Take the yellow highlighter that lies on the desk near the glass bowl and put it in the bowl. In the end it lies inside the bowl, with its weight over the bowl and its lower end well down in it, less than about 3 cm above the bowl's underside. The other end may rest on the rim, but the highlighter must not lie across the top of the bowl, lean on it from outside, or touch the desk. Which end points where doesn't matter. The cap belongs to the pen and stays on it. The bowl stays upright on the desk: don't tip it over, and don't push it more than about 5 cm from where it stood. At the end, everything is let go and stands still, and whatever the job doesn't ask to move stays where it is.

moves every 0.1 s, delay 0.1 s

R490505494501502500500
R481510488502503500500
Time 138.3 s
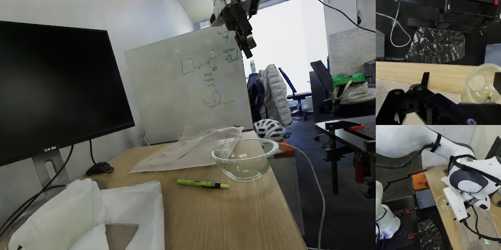C509 R561481420522595479483482403087e641383369

R461520476503506500500
R446528466504509500500
R434535459504511500500
R429539457505512500500
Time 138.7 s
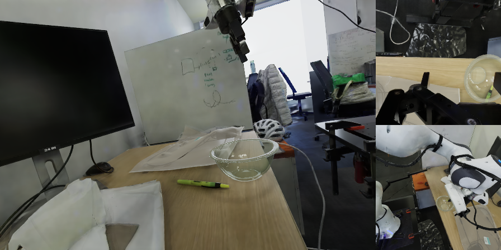C509 R550488411521596481477486404087e635384368

R426541458505513500493
R424541460505513500493
R424542462505513500489
R424543463505514500495
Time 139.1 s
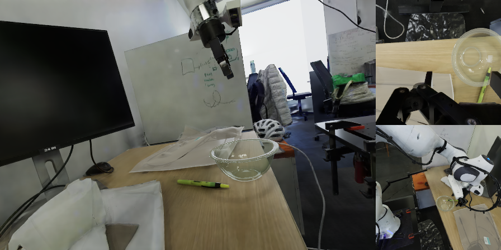C509 R530500397518597485467492406080e621388368

R424545463505514500490
R425548463505514501495
R427550465504513501491
R429553466504513500495
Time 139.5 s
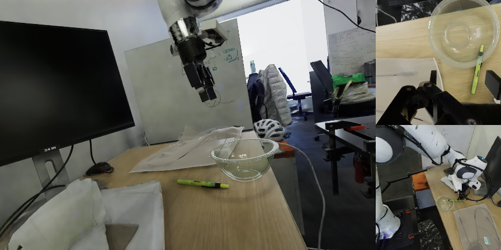C509 R511514385516598489456497410070e605395366

R437550471503511500494
R444547476502509500500
R456538483501506500500
R465530488500504501500
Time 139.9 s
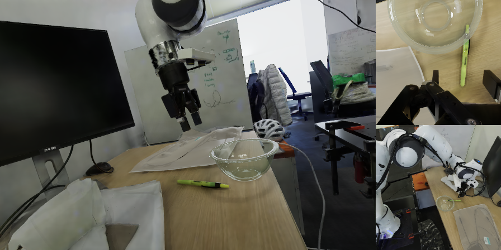C509 R498527378516598492449501414064e593404364

R475517493499503501500
R482507496499503501500
R487500497
R490497497
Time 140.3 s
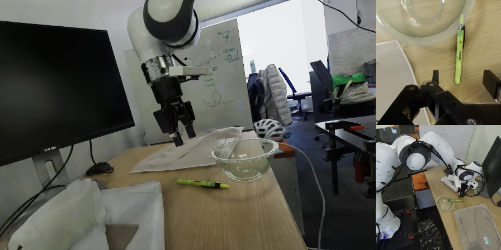C509 R493534376516598492448502415064e587411364

R492497497
R494498497
R496500497
R498501498
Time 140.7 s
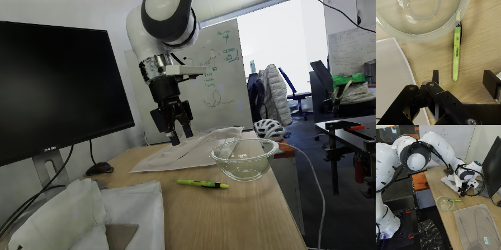C509 R491533375514599491447500416064e587411364

hold
hold
hold
R502498500
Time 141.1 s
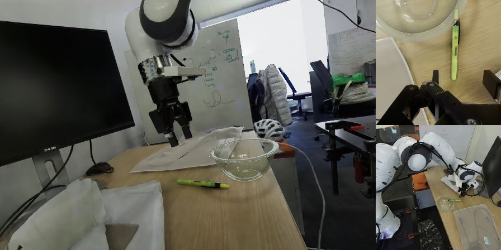C509 R490534375514599491446500416064e586412364

R501498500
hold
hold
hold
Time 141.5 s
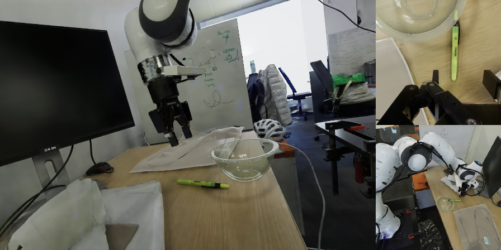C509 R491533375515598491446500416064e586412364

hold
R504511495500500500476
R508523490500501500476
R510538488500501500478
R510549487500502501488
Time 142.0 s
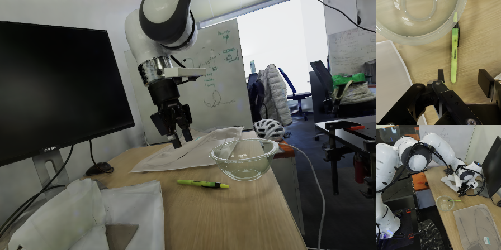C509 R492537373517598490446501416042e585413363

R508551490
R506550493
R504543496501501503500
R502537498501501503500
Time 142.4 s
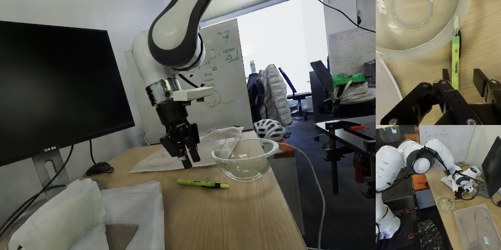C509 R495551370517598489445501417039e581418363

R501530499501500503500
R501525499
R500519499
R499515499
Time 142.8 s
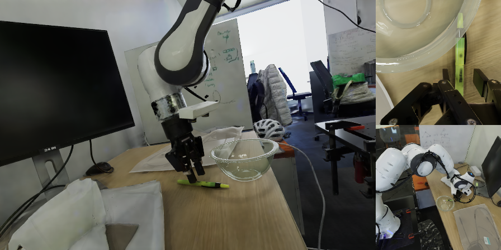C509 R496559370517598490444501417039e579422363

R498510499
R498506500
R497504500
R497503500
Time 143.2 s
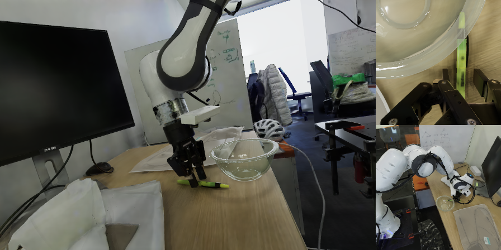C509 R496561370517598490444501417039e578423363

R497503500
R497503500
R499503500
R501502500
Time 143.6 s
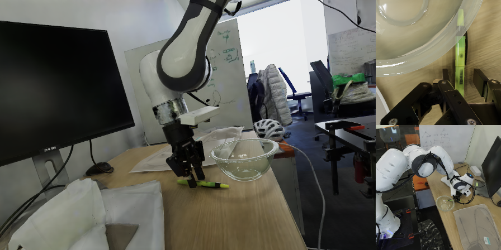C509 R495561370515598490444500417039e578423363

R502501500
R502500500
R502499500
R501498500
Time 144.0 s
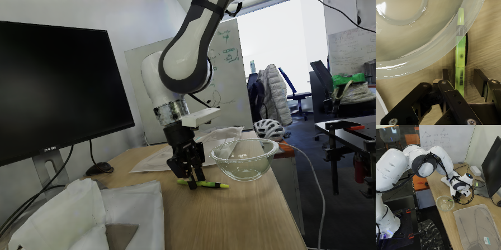C509 R495562370514598490444500417039e578423362

R501498501
R501498501
R501498501
R501498501
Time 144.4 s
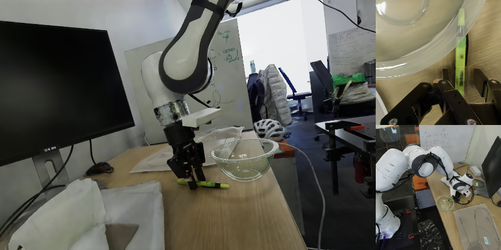C509 R495562370514598490445500417039e578423362

R501498501
R501498501
R501498501
R501498501
R501498501
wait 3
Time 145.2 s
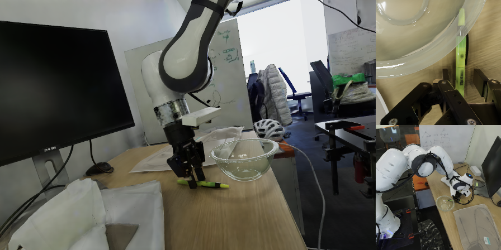C509 R495562370514598490445500417039e578423362

hold
hold
R500500499500500499460
R500500500500500499460
R500500500500500499462
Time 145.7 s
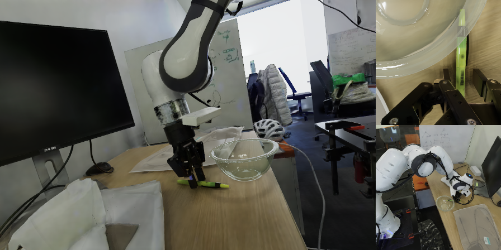C509 R495562370514598490445500417028e578423362

R500500500500500499472
R500500499500500499482
R500500499500500499488
R500500500500500499488
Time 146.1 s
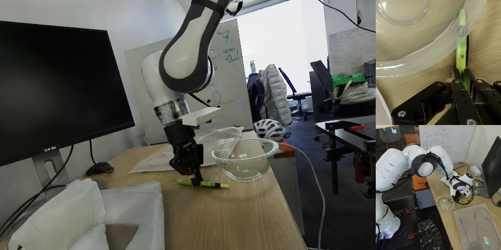C509 R495562370514598490445500417011e578423362

R500500500500500500488
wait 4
R498495496
R496490492
R493480484
R491471478
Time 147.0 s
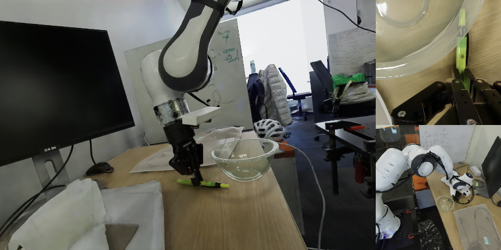C509 R495560368515598490446500416011e579421361

R491457476
R491447477
R503439488
R514436500502503499490
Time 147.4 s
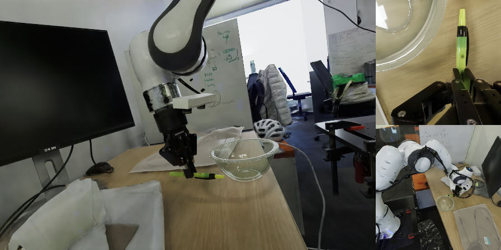C509 R492549361514598489446499416011e582417359

R531450515506503506490
R545466526510503512490
R556487530515502519490
R561501529518501524490
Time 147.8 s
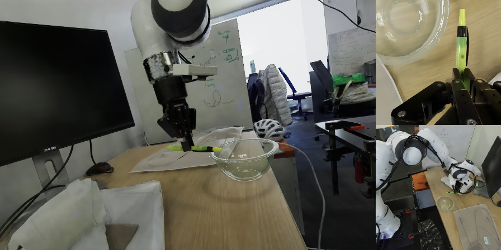C509 R497534367506600495445499417011e593405358

R561512523519501526490
R559516516518500527490
R550518509515500525490
R542519502511499523490
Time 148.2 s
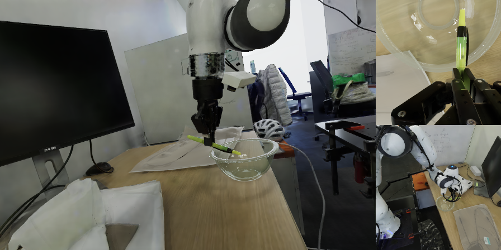C509 R512539377480597517444504417011e602397353

R530519497506499516490
R519521496503499509490
R508520496501499505490
R502517498500499504490
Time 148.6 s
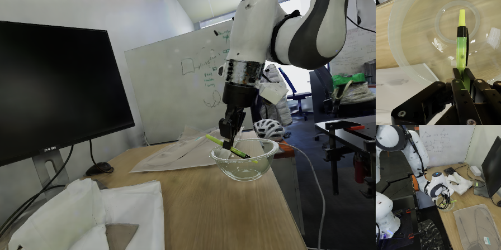C509 R520544378470593523443502418011e603398344

R499512498499499503490
R498507497499498503490
R498504496499498502490
R497503495498498502490
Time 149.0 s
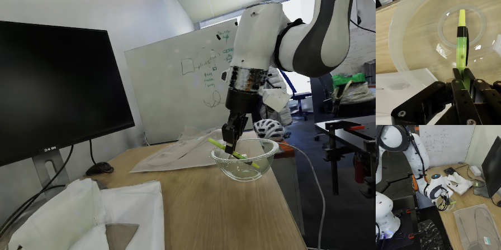C509 R521546378470592523443502418011e600400342

R497503495498499502490
R497503495498499502490
R498503495
R499503495
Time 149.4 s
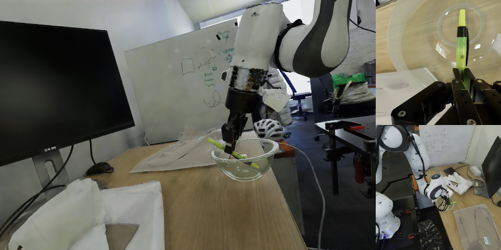C509 R520546378468592523444501417011e600400343

R499503496
R500502498
hold
hold
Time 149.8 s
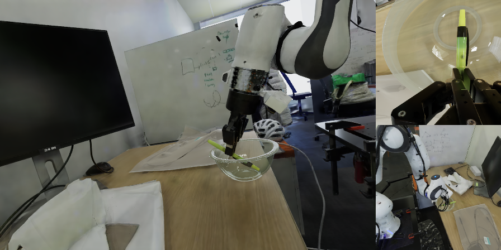C509 R520547377468592521444500417011e599401343

hold
hold
R499499500501500500525
R499499500501500500525
R499499500501500500524
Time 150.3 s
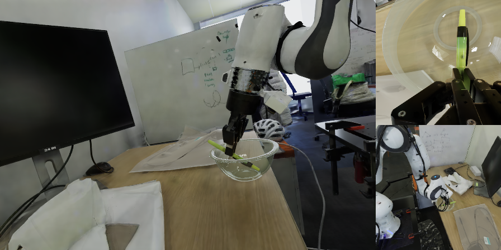C509 R520547377468592521444500417015e599401343

R499499500501500500516
R499499500501500500507
hold
hold
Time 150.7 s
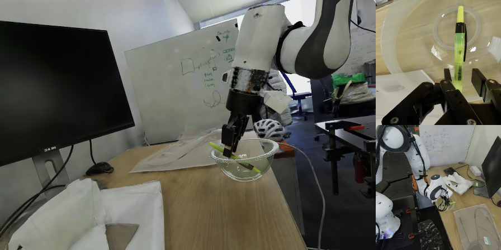C509 R520547377467592522445500417035e599401343

hold
R501501502
hold
hold
